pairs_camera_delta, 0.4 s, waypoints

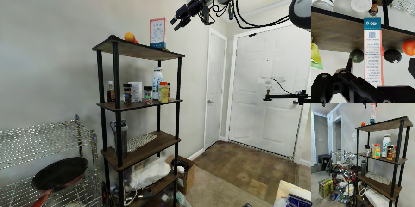R 100 -444 725, -76 51 40, -38 14 -91, 85. Camera 149, 1 -98 -17

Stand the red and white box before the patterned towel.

position x=-69 y=+18 z=+37 rotation rx=+1.1 ry=-0.8 rz=+0.6 grip=-15
